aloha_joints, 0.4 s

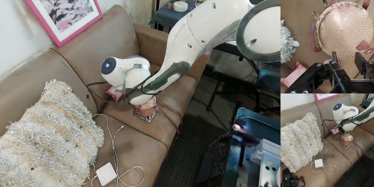R joints -26 72 25 -75 -61 125 -2, 664 -150 172, -10 -37 -92, -51 82 -27, 37. Camera 405 269 862, 29 -52 -80, -88 -48 0
[-0.448, 1.254, 0.442, -1.309, -1.071, 2.187, -0.028, 0.42]

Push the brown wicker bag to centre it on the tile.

[-0.536, 1.290, 0.446, -1.276, -0.968, 2.341, 0.164, 0.42]
